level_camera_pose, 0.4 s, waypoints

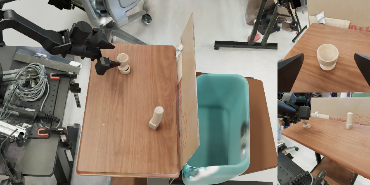R -89 1099 992, 83 51 24, 27 1 -96, 86. Camera 1195, 0 80 60, 100 0 0
R478775498583551524527501404086

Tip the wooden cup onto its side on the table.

R480777499585547524527501404086
